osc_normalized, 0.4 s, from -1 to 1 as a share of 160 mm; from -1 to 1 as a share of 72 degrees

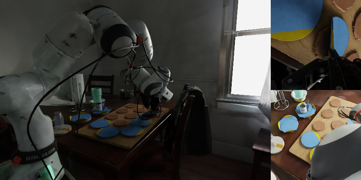R 676 37 72, 28 47 -84, 43 72 55, 2. Camera -123 -622 437, 69 69 -21, 70 -71 -4

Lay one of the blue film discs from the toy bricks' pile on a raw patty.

[0.002, -0.001, -0.006, 0.000, 0.000, 0.000, 1.00]
